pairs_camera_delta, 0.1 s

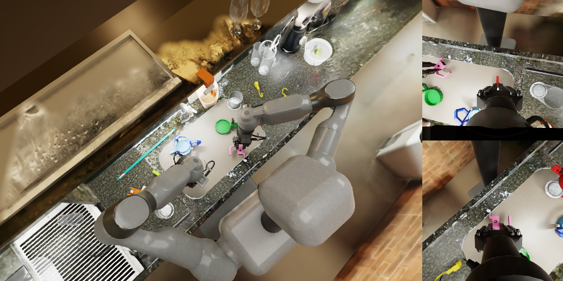R 154 44 1274, 1 45 89, -100 2 1, 26. L -68 206 1185, 7 34 94, -61 76 -23, 8. Camera 1272, 0 -29 -96

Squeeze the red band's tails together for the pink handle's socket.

R: position x=+0 y=+0 z=+0 grip=-26 | L: position x=+0 y=+0 z=+0 rotation rx=+0.0 ry=+0.2 rz=+0.1 grip=-8
